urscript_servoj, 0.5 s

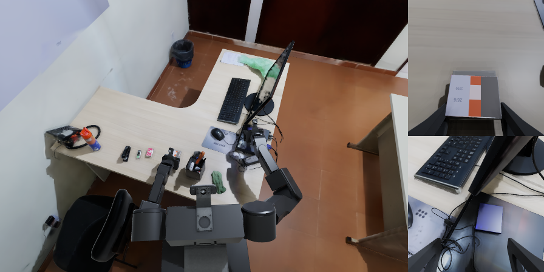R joints -35 36 32 -84 -43 -18 48, 594 -307 134, 78 4 -63, 6 -100 1, 70. L joints 11 -15 -16 90 18 -3 -39, 499 167 26, 79 -26 -56, -31 -95 0, 52. Camera -189 3 1321, 54 -2 -84, -4 -100 -1
servoj([-0.6029, 0.6276, 0.5588, -1.4604, -0.7467, -0.3163, 0.8402]) # right
rq_move(77) # right
servoj([0.1833, -0.2677, -0.2796, 1.5627, 0.3105, -0.0516, -0.6887]) # left
rq_move(122) # left

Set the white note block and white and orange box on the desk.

servoj([-0.6214, 0.5405, 0.5556, -1.3363, -0.6788, -0.4598, 0.8260]) # right
rq_move(84) # right
servoj([0.1742, -0.2656, -0.2848, 1.5304, 0.3043, -0.0524, -0.6667]) # left
rq_move(226) # left
